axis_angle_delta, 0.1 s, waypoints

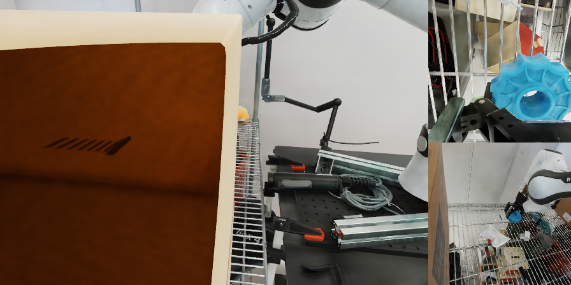R 747 84 44, 0 1 -100, -10 99 1, 81. Camera 402 604 482, 16 -88 -45, -98 -17 0

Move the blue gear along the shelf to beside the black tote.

position: 0.4 -1.3 -2.5; rotation: -0.82 0.56 0.12 0.6; gripper: 4.2
